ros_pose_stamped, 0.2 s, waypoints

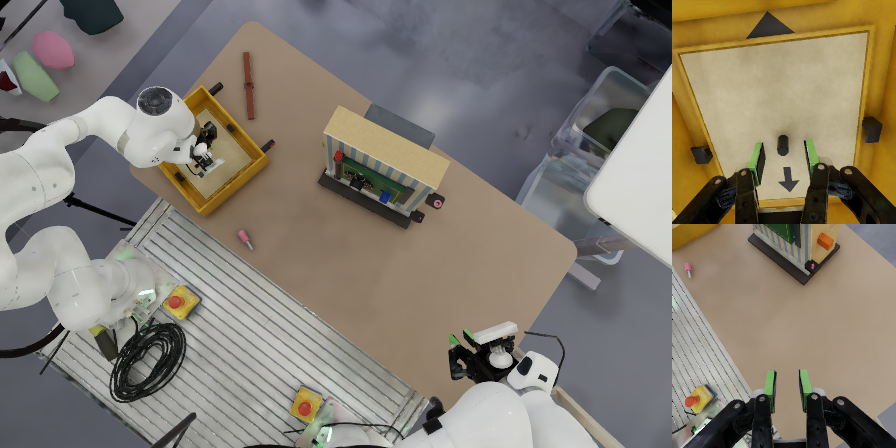R 424 -386 307, 20 48 -86, 81 -58 -14, 23. L 438 423 44, -1 1 -100, -98 20 1, 42. Camera 361 -111 1267, 11 8 -99, 59 -81 0
right_pose: {position: {x: 0.4238, y: -0.3857, z: 0.3069}, orientation: {x: -0.864, y: -0.425, z: -0.201, w: 0.178}}
right_gripper: {position: 0.0231}
left_pose: {position: {x: 0.4376, y: 0.4234, z: 0.0441}, orientation: {x: 0.632, y: -0.775, z: -0.006, w: 0.001}}
left_gripper: {position: 0.0423}

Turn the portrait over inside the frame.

right_pose: {position: {x: 0.4237, y: -0.3859, z: 0.3067}, orientation: {x: -0.865, y: -0.425, z: -0.201, w: 0.177}}
right_gripper: {position: 0.0229}
left_pose: {position: {x: 0.4398, y: 0.4238, z: 0.0266}, orientation: {x: 0.632, y: -0.775, z: -0.004, w: -0.001}}
left_gripper: {position: 0.0382}
